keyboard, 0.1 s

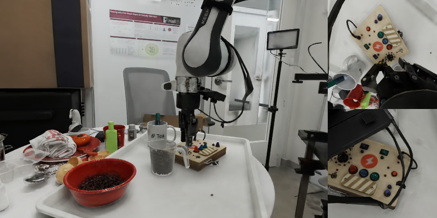R 79 216 623, 0 100 0, 19 0 -98, 45. Camera 293, 0 17 99, 100 -2 0

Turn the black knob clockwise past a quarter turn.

> f3
